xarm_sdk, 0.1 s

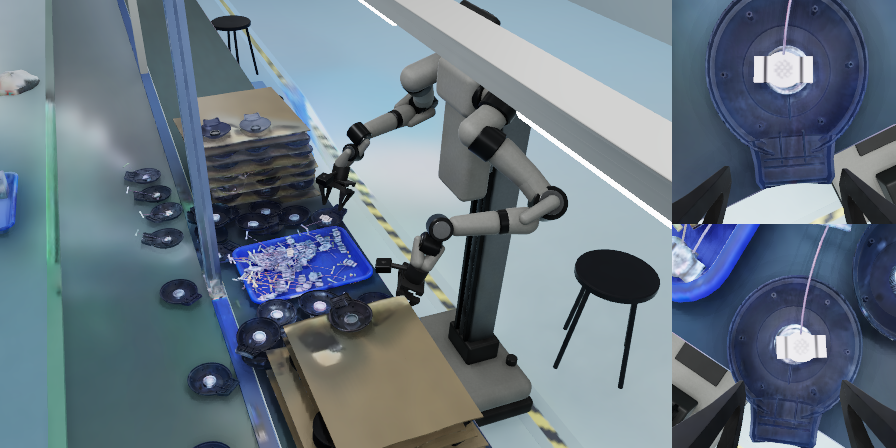R 374 -222 57, 33 24 -91, 58 -81 0, 61. L 349 280 44, 31 -16 -94, -46 -89 0, 67. Base. Camera 970 1531 1245, -27 -78 -56, -94 33 0
right.set_servo_cartesian([373.5, -221.9, 56.7, -179.9, -23.9, 35.6])
right.set_gripper_position(575)
left.set_servo_cartesian([348.9, 279.8, 43.7, 179.9, -20.6, -27.3])
left.set_gripper_position(633)
base.move(0.0, 0.0, 0.0)

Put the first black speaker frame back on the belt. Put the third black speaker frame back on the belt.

right.set_servo_cartesian([362.3, -229.1, 52.3, -179.9, -22.6, 34.6])
right.set_gripper_position(646)
left.set_servo_cartesian([348.9, 279.8, 43.7, 179.8, -20.5, -27.2])
left.set_gripper_position(641)
base.move(0.0, 0.1, 0.0)
